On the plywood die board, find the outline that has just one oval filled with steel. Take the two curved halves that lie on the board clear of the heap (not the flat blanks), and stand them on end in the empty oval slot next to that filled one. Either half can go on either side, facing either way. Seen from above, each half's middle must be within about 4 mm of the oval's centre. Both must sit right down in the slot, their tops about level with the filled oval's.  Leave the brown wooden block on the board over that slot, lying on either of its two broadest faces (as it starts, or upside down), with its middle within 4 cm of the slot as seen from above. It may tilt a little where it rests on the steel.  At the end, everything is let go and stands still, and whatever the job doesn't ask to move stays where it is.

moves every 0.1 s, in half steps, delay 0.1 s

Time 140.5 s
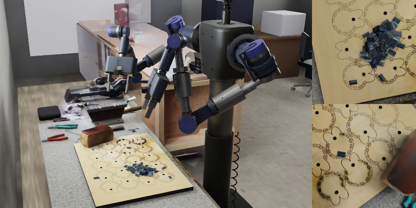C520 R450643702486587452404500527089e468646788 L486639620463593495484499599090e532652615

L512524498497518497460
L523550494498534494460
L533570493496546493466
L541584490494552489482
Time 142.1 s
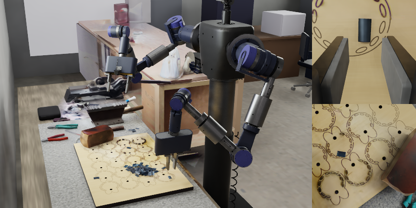C520 R450643702487587452404500527089e468646788 L514706614495599514595501531022e586678593

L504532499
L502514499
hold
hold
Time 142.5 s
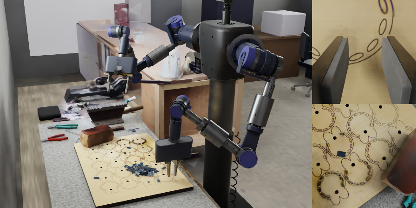C520 R450643702487587452404500527089e468646788 L514710614495599514595500531022e590679593

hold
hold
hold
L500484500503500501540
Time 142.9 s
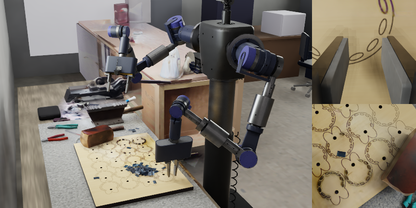C520 R450643702487587452404500527089e468646788 L514710614495599514595500531022e589679593

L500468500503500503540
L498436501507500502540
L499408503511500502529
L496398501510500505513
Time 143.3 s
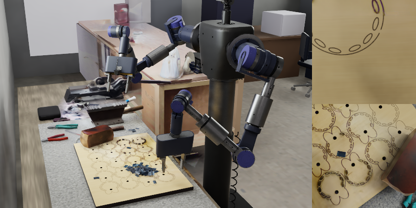C520 R450643702487587452404500527089e468646788 L515697613494598519595500531087e583677593

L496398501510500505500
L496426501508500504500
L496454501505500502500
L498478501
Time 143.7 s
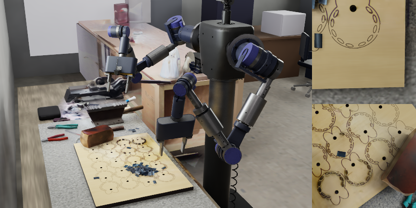C520 R450643702487587452404500527089e468646788 L515681614492597524595500531089e572675594

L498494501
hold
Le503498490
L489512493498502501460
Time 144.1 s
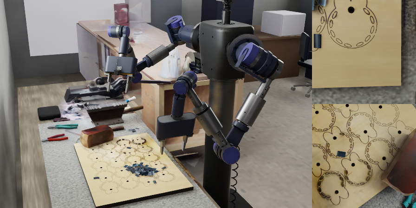C520 R450643702487587452404500527089e468646788 L515680614492597525595500531089e571674593

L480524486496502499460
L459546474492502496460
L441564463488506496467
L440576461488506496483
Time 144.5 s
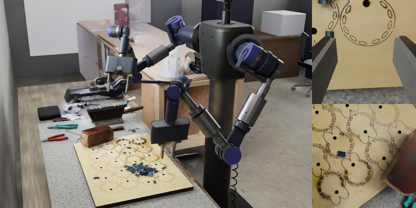C520 R450643702487587452404500527089e468646788 L506689609494598520596500527026e572673589

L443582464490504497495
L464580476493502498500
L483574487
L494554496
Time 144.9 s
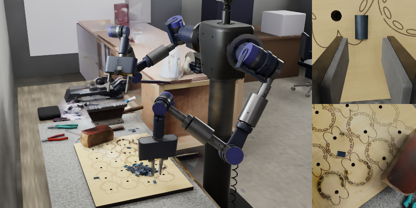C520 R450643702487587452404500527089e468646788 L497706604495599515597501525022e574672586

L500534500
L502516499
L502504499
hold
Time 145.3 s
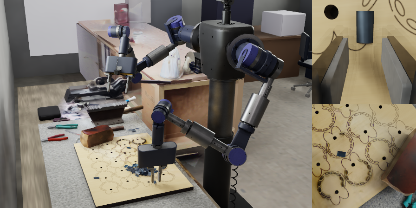C520 R450643702487587452404500527089e468646788 L497710603496599515597500525022e576673586

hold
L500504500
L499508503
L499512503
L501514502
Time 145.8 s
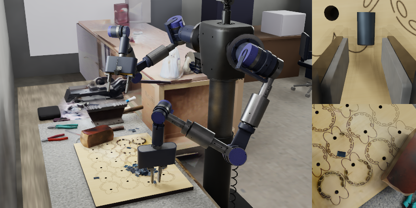C520 R450643702487587452404500527089e468646788 L496712603496599515597501525022e577673586

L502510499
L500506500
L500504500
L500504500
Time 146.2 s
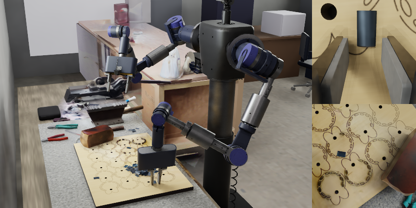C520 R450643702487587452404500527089e468646788 L496713603496599515597501525022e577673587

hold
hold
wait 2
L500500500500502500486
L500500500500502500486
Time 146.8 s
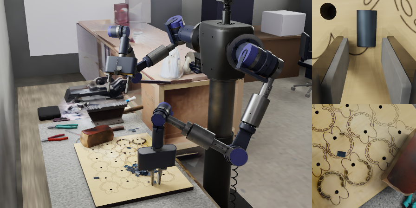C520 R450643702487587452404500527089e468646788 L496714603495599514597501525013e578673587

L500502500500500500495
L500500500500500500495
L502500499500500500495
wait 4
L500490500
L501482502
R504512492500500500460 L498464505
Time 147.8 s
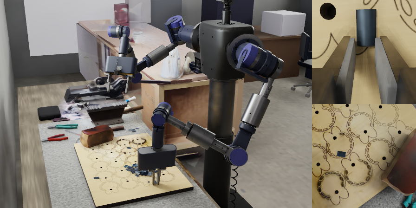C520 R450643702487587452404500527089e469647788 L497713603496599514597500525013e576673587

R510524486498498501460 L494450508504502499490
R519550470492496503460e547548501 L478454535517508500490
R527570455489496504467e562564508 L464464563528512501490
R534586446488496502482 L448478590540516501490
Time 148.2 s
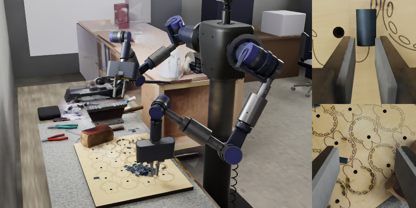C520 R453653696486584448403500526026e476654789 L493704611497597526598497520013e569671589

R536592443486494503494 L438486608549520502490
R537594441486494503500 L437488612552520503504
R537596443486496503500 L436488615553520501500
R534590444488496502500 L436488615553522501490
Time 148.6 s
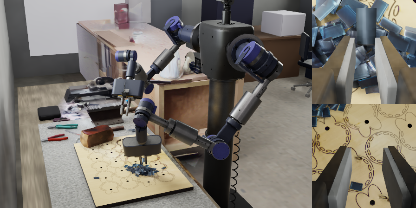C520 R459670684486578439402500522021e487666794 L482702631502582557600494505013e559669596

R529586448491496503500 L436486615554522503490
R519570457494496502500 L439488605549518500504
R509556465496498499500 L441484600546518499500
R502538476 L459486571534514501490
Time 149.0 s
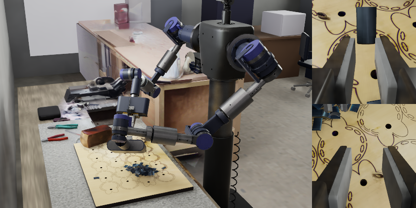C520 R464687673487574434402500519021e496673798 L467700658515551585599497484013e543661605

R499518485 L473488545520506502490
R500508494 L486496520509502501490
L495496504
L500498500500500500504
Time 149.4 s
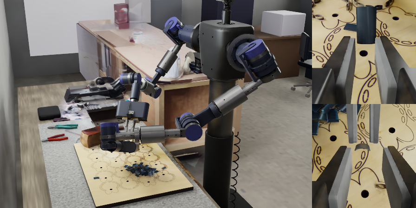C520 R464690671487574434402500520021e497673797 L464699664517544588598500481013e535654608

hold
L500500500500500500490
hold
R501506496 L500500500500500500504
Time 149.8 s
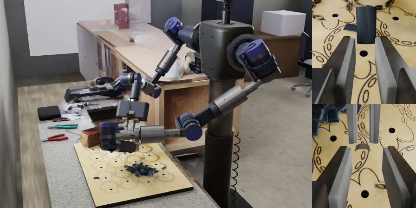C520 R464690671487573433402500519021e498673797 L464699664517544588598500482013e535654608

R501514491499498498500
R502516489 L500500500500500500490
R501516489499498498500
R501514489 L499500498500500500504
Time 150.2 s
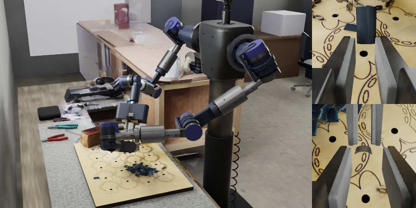C520 R464693669488573433402501518021e498673797 L464699664517544588598500482013e535654608

R499510492
R501504496 L500500500500500500490
hold
L500500500500500500504
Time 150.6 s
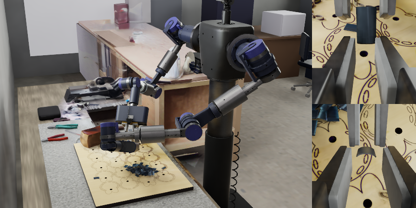C520 R464695668489573433402501518021e498673796 L463699664517544588598500482013e535654608

hold
R500500500500500500486 L500500500500500500490
R500500500500500500486
R500500500500500500495 L500500500500500500504
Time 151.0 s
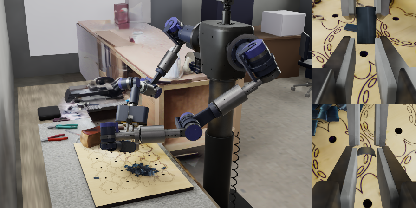C520 R464695668489573433402501518013e498673796 L463699664517544588598500482013e535654608

R500502500500500500495
R500500500500500500495 L500500500500500500490
hold
L500500500500500500504
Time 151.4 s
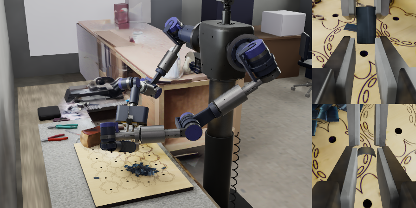C520 R464695668488573433402501518013e498673796 L463699664517544588598500482013e535654608

hold
L500500500500500500490
L500500500500500500514
L500500500500500500509
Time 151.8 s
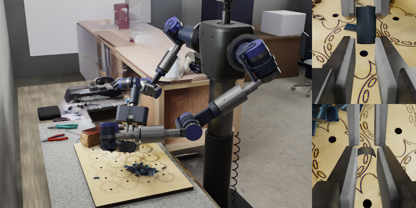C520 R464695668488573433402501518013e498673796 L463699664517544588598500482021e535654608

hold
hold
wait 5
L497500492
L497502484
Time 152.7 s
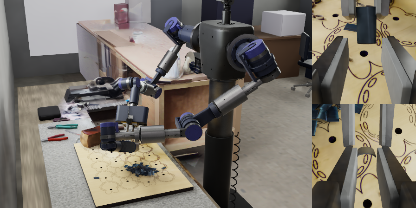C520 R464695668488573433402501518013e498673796 L463699664517544588598500482022e535654608

R497502503506506498490 L500502475497494499500
R496504506512512498490 L502504468495488498500
R491506511520524495490 L513504470490472495500
R487508517529536492490 L526506476484456491500
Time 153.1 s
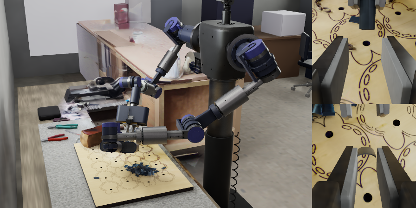C520 R464696669485578439403502526013e499671792 L463698658510546588599498490022e540658606

R487506517533542493490 L538510481480448492500
R485504518537544491490 L541508484478444491500
R485506518537546491490 L542506486478442491500
R487504517537546491490 L542506486478442491500
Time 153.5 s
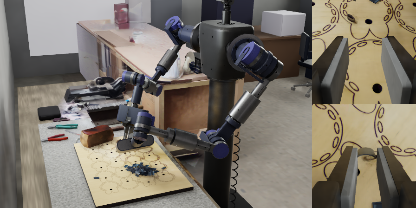C520 R460699674476592469417497556013e499661776 L469698653479560578594492532022e566676609

R489508517535540490490e482418422 L542506486478444491500
R488510515531536492490e483416432 L542504486478444491500
R491518510520524497490 L541506484477442489500
R495524504512514498490 L540502486479442488500
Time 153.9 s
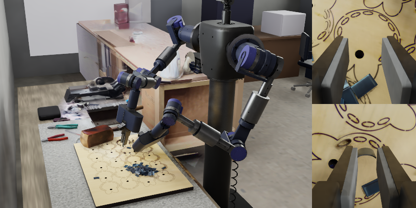C520 R457702678477597501438485577013e497645760 L479699649453575546565494576022e588684622

R499524503506508498490 L542500486485444486500
R500518500 L542502488490444482500e532502531
R499508498 L542502488495442479500e510498518
L540500486500444477500
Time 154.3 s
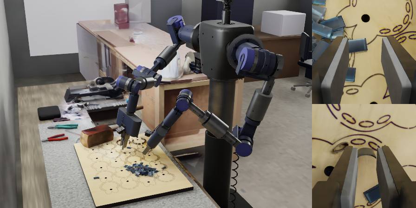C520 R457706678478598504441483579013e497642757 L486699646449584521530495595022e595685632

L539498485502442476500
L540498488503442478500e474494522
L540498488503444478500e467494503
L538498483502444476500
